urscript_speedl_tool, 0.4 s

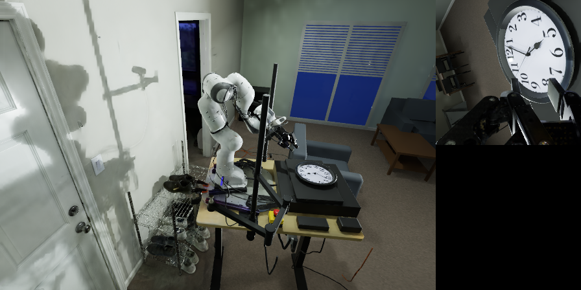R 492 723 1226, 67 59 -45, -41 80 43, 37. Camera 1012, 0 50 87, 100 -1 0

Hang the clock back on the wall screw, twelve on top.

speedl(in_tool([0.027, 0.061, 0.056, 0.15, -0.12, -0.24]), a=5)
rq_move(150)
